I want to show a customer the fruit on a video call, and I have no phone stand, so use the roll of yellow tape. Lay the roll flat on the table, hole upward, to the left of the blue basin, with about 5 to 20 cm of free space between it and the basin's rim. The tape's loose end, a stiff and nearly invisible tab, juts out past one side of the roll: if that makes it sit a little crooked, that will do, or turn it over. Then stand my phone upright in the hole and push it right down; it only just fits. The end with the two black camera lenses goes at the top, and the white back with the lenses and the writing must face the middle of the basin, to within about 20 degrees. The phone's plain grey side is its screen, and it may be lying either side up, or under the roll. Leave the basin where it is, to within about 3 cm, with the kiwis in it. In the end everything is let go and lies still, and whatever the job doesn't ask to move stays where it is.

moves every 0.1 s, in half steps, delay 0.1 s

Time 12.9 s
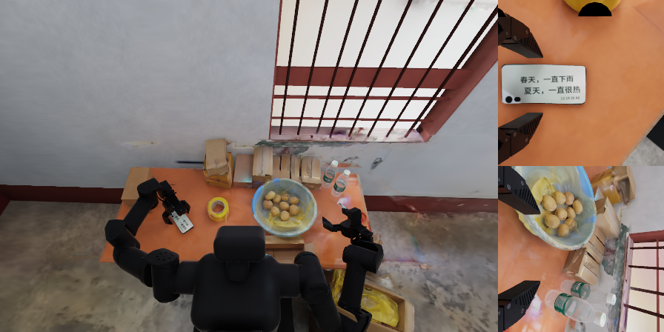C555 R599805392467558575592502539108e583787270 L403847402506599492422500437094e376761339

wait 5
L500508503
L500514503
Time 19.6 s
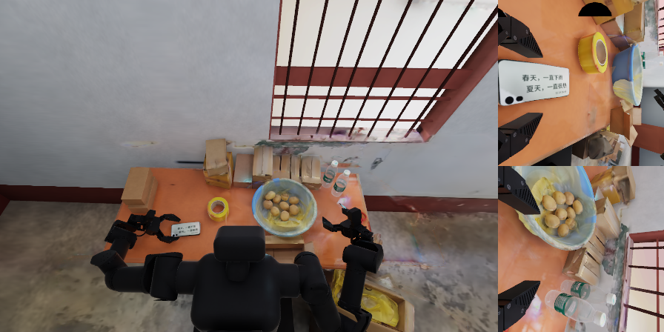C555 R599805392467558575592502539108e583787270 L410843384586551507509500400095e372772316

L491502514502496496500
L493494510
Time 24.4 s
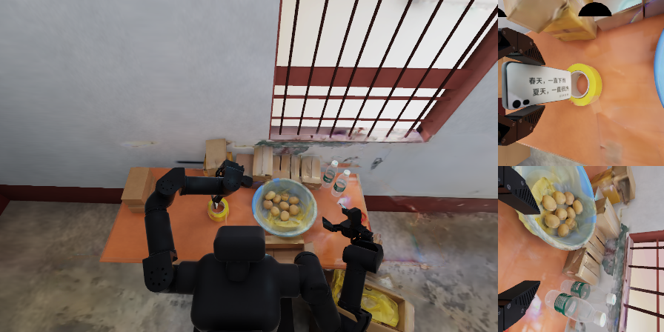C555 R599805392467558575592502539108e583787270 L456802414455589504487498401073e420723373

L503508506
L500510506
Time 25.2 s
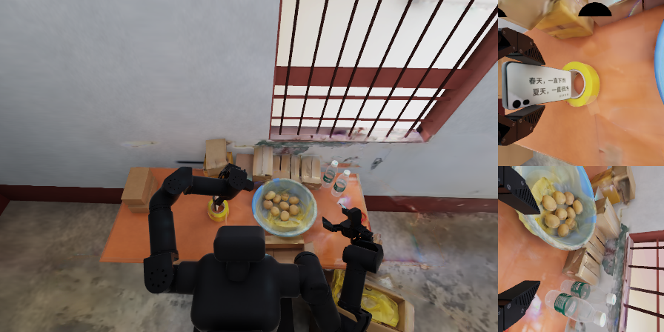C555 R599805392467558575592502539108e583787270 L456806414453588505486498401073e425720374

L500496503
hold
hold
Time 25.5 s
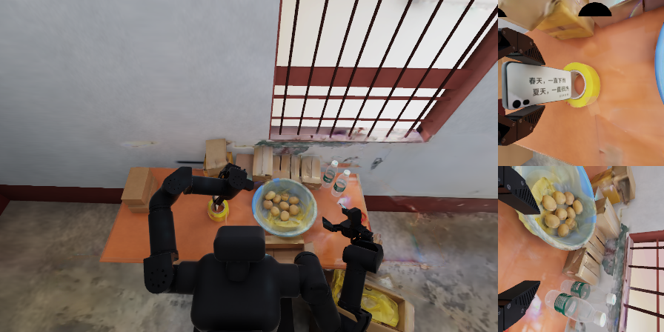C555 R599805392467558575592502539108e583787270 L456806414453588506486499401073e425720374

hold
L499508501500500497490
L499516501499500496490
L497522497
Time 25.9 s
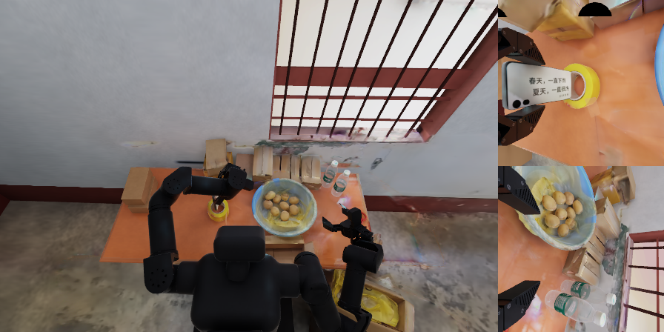C555 R599805392467558575592502539108e583787270 L456806415453588506486499401073e424721374

L500524497
L500524497
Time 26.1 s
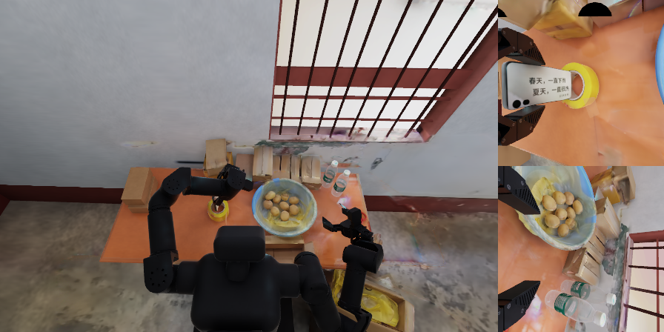C555 R599805392467558575592502539108e583787270 L456808415454589506486499401073e424722374

L500522497e504502502
L500528497e507504502
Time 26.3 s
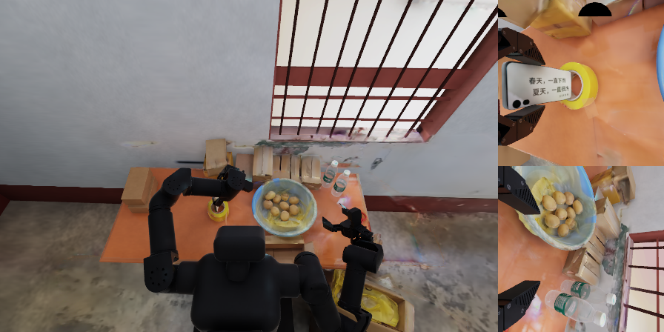C555 R599805392467558575592502539108e583787270 L456811415454589505486499401073e424723374

L500528500
L499536499
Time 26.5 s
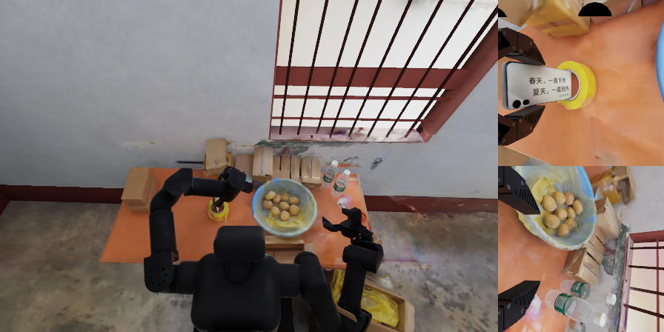C555 R599805392467558575592502539108e583787270 L456813415454589506486499401073e425724374

L500536497
L500532497
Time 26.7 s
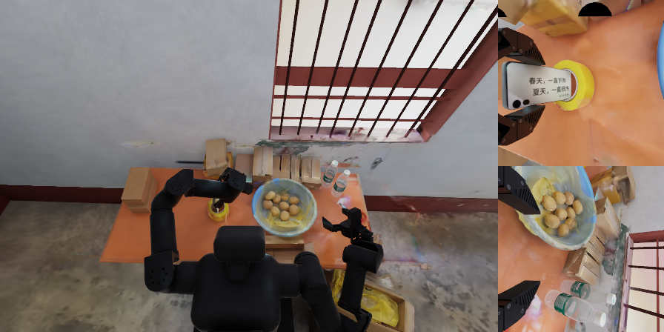C555 R599805392467558575592502539108e583787270 L456816415454589506486499401073e425726374

L500518497
L500516497
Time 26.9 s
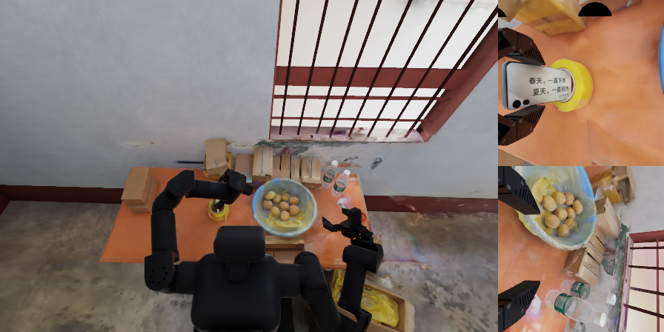C555 R599805392467558575592502539108e583787270 L456819415454589506486499401073e426728374

L500516497
L502520496
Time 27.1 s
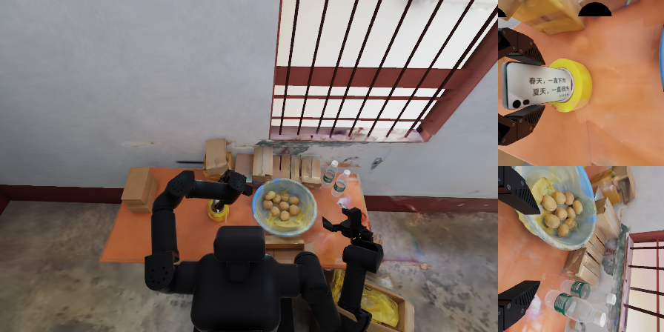C555 R599805392467558575592502539108e583787270 L456820415454589506486499401073e426729374

L503518497
L501518499
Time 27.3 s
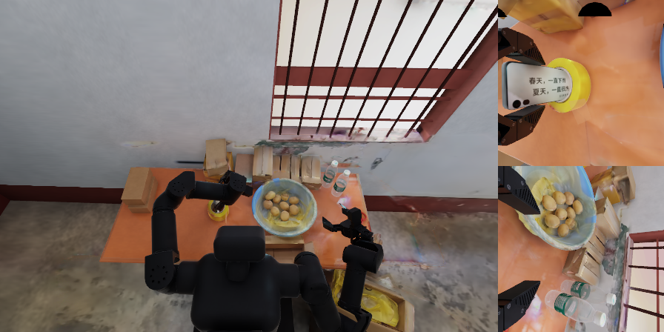C555 R599805392467558575592502539108e583787270 L456822415454589506486499401073e426730374

L500516497
L500510497
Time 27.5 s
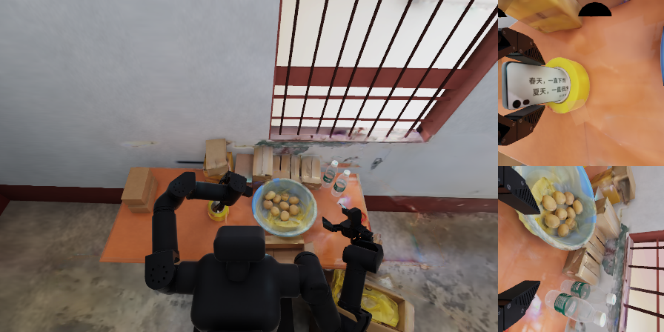C555 R599805392467558575592502539108e583787270 L456823415454589506486499401073e426731374

L503506497
L501504499
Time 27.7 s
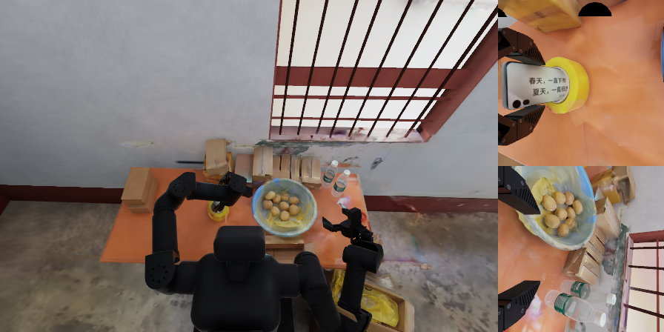C555 R599805392467558575592502539108e583787270 L456823415454589506486499401073e426731374

L500504497
L502504496
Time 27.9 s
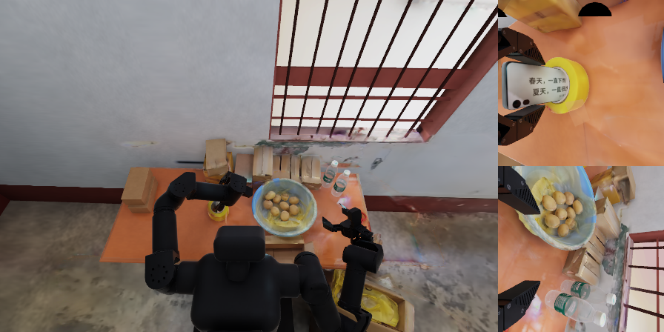C555 R599805392467558575592502539108e583787270 L456823415454589506486499401073e426731374

L502504496
L500504497
L500504497
L500502497
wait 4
L500502497499500499525
L500502497499500499525
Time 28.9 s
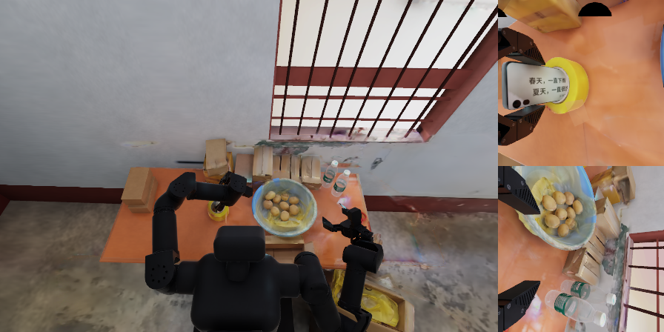C555 R599805392467558575592502539108e583787270 L456824415454589505486499401073e426731374

L500502497499500499522
L500498503501500499511
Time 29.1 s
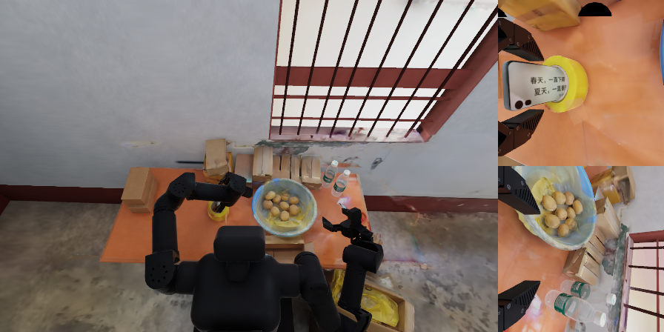C555 R599805392467558575592502539108e583787270 L456824414455589505486498401090e426732374

hold
hold
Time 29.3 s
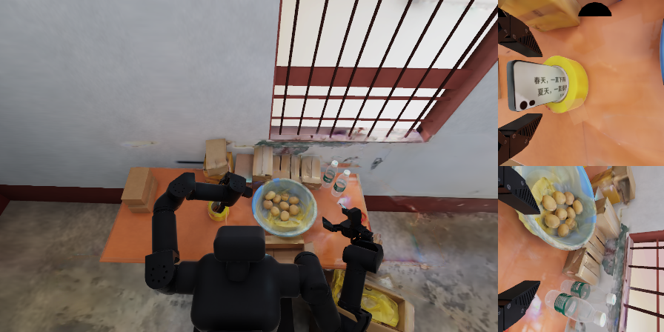C555 R599805392467558575592502539108e583787270 L456824414455589505486498401097e426732374

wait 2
L511462500
L521428499
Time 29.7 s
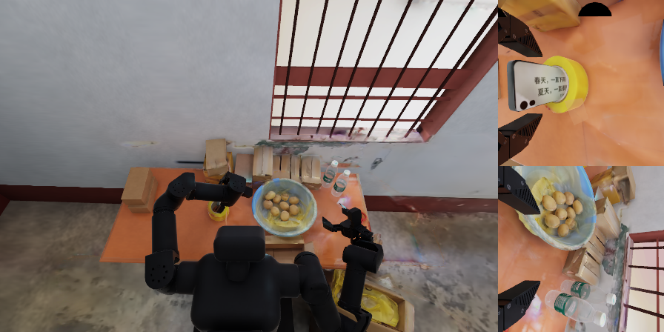C555 R599805392467558575592502539108e583787270 L456823414455589505486498401097e426731374

L528406503
L528408501
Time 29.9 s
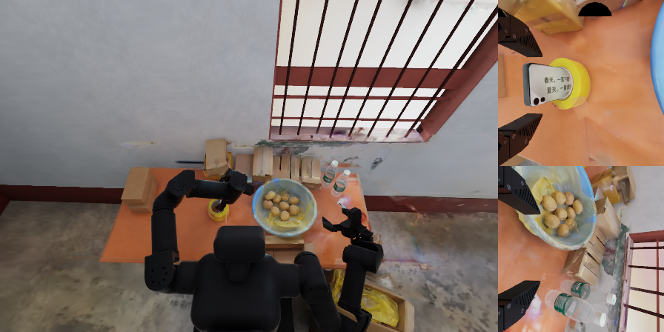C555 R599805392467558575592502539108e583787270 L458815414455589504486498401097e426726374

L528408501
L528408501
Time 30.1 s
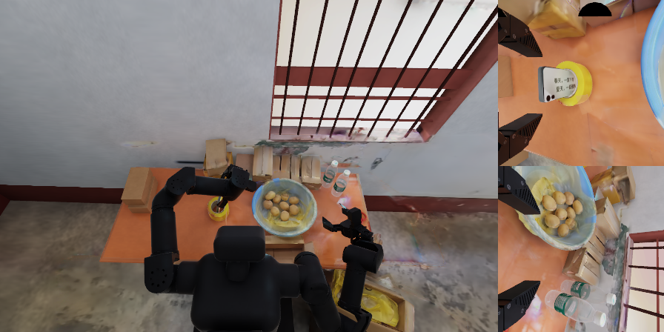C555 R599805392467558575592502539108e583787270 L461806413455589505486498401097e428720374

L517444503
L506480503e510478496
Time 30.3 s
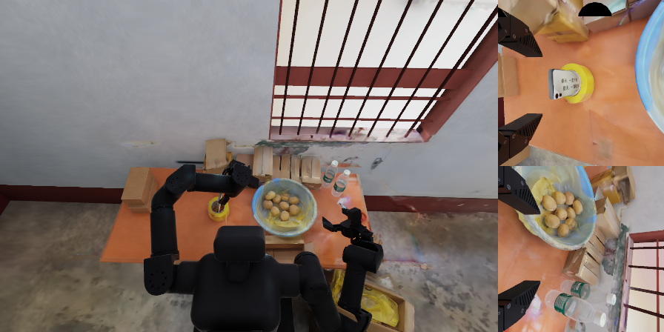C555 R599805392467558575592502539108e583787270 L464798414455589505486499401097e429715373

Le507490499
L500496503
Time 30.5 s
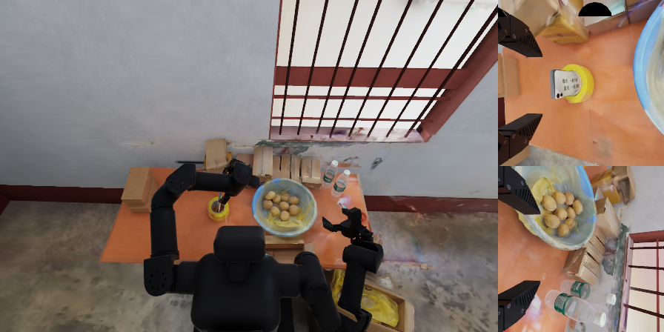C555 R599805392467558575592502539108e583787270 L464797413456589505486499401097e429713373

hold
hold
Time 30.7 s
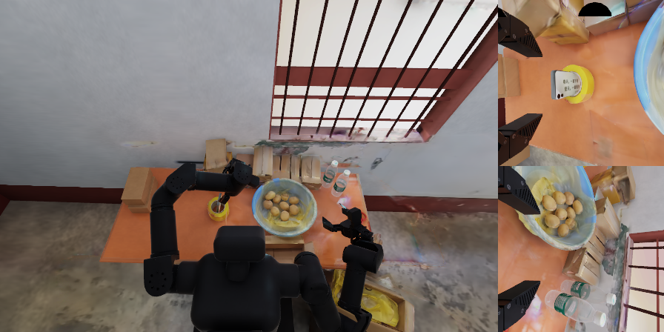C555 R599805392467558575592502539108e583787270 L464797414455589505486499401097e430712373

hold
hold
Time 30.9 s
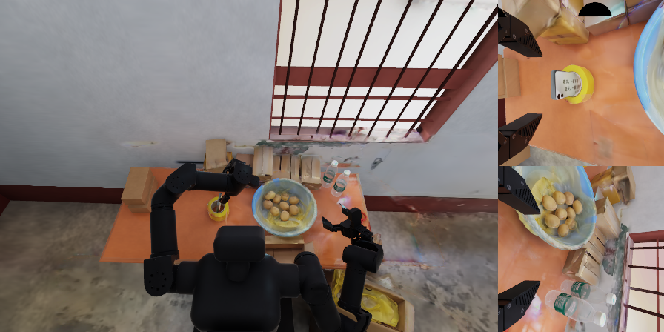C555 R599805392467558575592502539108e583787270 L464797414455589505486499401097e430712373

hold
hold
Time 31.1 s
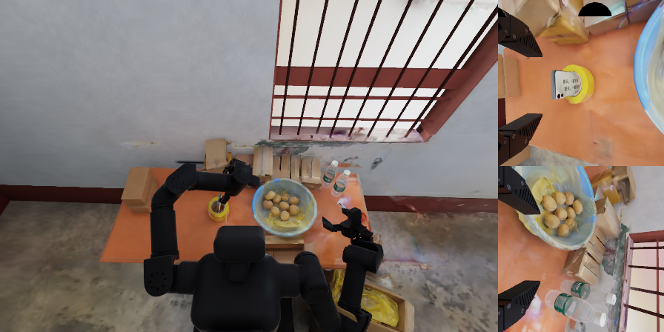C555 R599805392467558575592502539108e583787270 L464797414455589505486499401097e430712373

hold
hold
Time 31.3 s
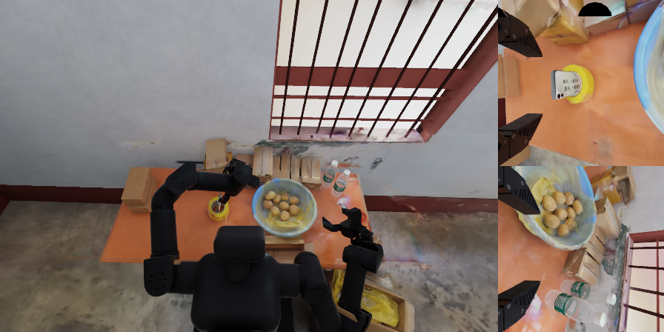C555 R599805392467558575592502539108e583787270 L464797414455589505486499401097e430712373

hold
hold
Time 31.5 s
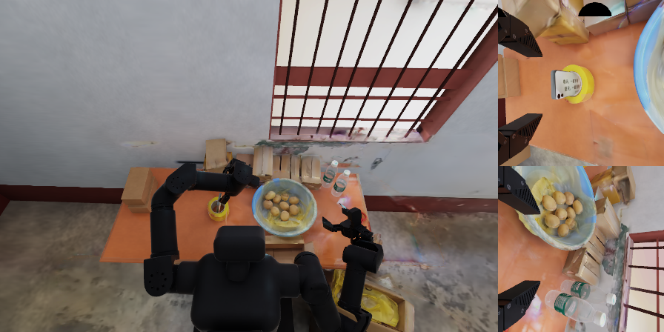C555 R599805392467558575592502539108e583787270 L464797414455589505486499401097e430712373

hold
hold
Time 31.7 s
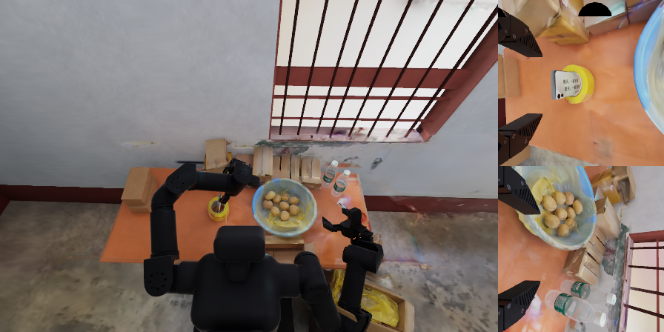C555 R599805392467558575592502539108e583787270 L464797414455589505486499401097e430712373

done
